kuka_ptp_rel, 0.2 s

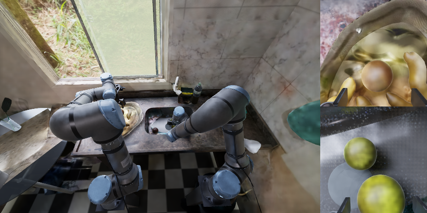R joints -53 -121 -126 -16 84 51, 504 -134 39, 17 -1 -99, -25 -97 -4, 88. L joints -73 -109 -99 -62 90 31, 597 350 236, 0 0 -100, -26 -97 0, 88. Camera -100 15 1060, 64 -2 -77, -3 -100 -1

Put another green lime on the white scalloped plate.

R: PTP_REL {A1 -0.09, A2 -0.98, A3 0.23, A4 0.76, A5 0.01, A6 -0.09}
